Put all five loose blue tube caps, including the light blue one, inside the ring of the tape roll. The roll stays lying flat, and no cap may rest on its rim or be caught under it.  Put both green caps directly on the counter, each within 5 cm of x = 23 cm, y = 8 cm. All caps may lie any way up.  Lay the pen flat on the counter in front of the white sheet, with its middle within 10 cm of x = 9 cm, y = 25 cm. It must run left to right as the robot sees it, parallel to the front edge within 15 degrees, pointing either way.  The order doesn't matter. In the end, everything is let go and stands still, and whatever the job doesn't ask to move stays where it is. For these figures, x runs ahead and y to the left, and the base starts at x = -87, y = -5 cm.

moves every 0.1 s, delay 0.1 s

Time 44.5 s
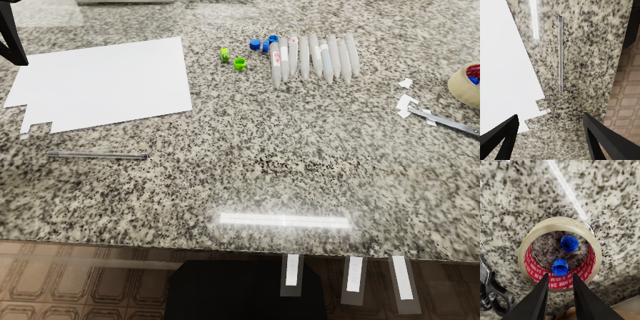C560 R600560322500600501562499579027e635496253 L436539296500600501496501400069e373482253

R496498499
R495487502
R482480507
R470476512
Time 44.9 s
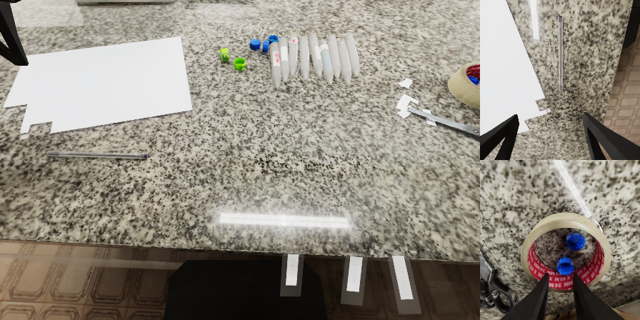C560 R599559321500600497563502577027e634496255 L436539296500600501496501400069e373482253

R467478511502497500500
R464486508502496500500
R462492507
R457493507501497500500
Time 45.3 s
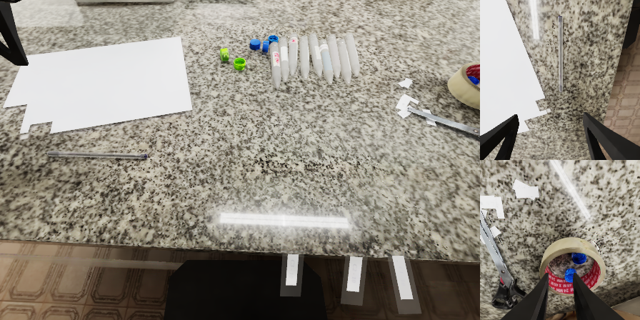C560 R588555325501600499564500577027e630492261 L436539296500600501496501400069e373482253

R467494504500497500500
R467496503500497501505
R464498505500499501505
R456498505499496500500
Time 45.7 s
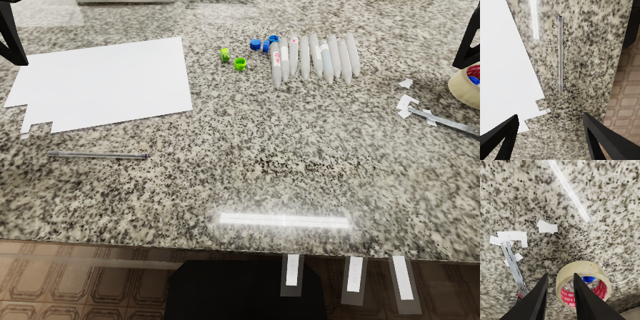C560 R576553328501600500564499577030e625488268 L436539296500600501496501400069e373482253

R467498502499496500500
R469498502
R464499504
R456499505500496500500
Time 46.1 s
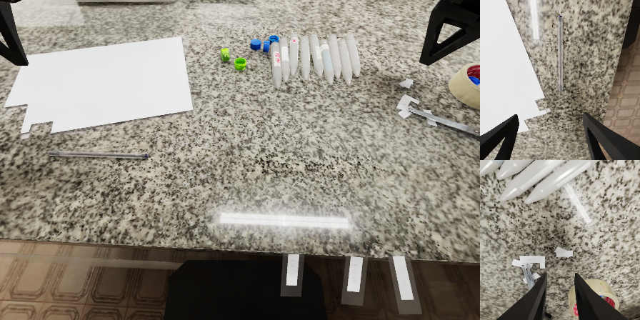C560 R564553330501600499564500577030e619485276 L436539296500600501496501400069e373482253

R466498502500496500500
R469498501499498501505e478489517
R464499503499499501505e474488519
R459499505
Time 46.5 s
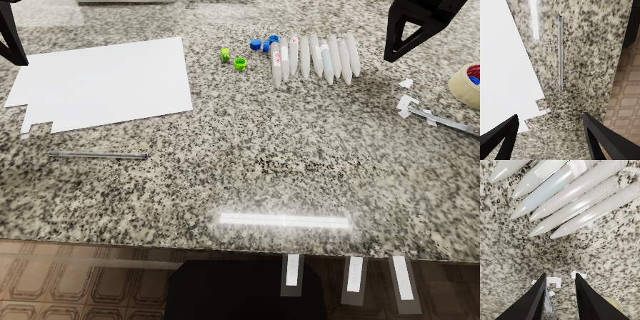C560 R551554331501600499562500578034e611482284 L436539296500600501496501400069e373482253

R470497504
R472497505
R466497507
R457498509
